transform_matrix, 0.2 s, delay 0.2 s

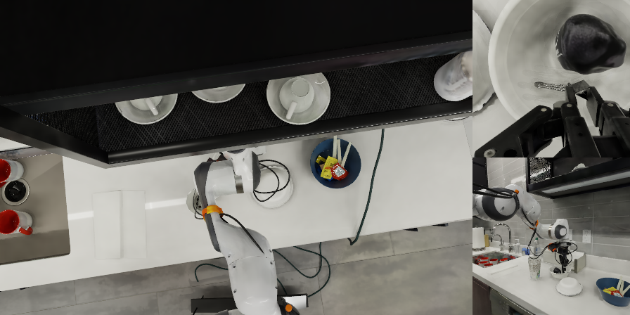R 736 24 54, 4 -3 -100, 56 83 0, 18. Camera 548 35 1362, 14 0 -99, -4 -100 0
matrix: -0.829 0.557 0.036 0.736 0.557 0.830 -0.029 0.024 -0.046 -0.005 -0.999 0.054; gripper: 0.018

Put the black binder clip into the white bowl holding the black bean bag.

matrix: -0.834 0.551 0.038 0.738 0.550 0.834 -0.033 0.024 -0.050 -0.007 -0.999 0.054; gripper: 0.000
